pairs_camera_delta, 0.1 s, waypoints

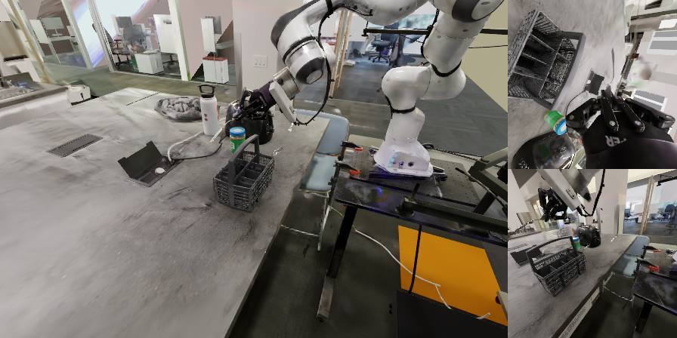R -56 -180 813, -82 47 32, -56 -58 -59, 11. Camera 625, -1 -82 -57

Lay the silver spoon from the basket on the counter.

position x=+5 y=-6 z=+40 rotation rx=-11.8 ry=+4.3 rz=+1.8 grip=-11
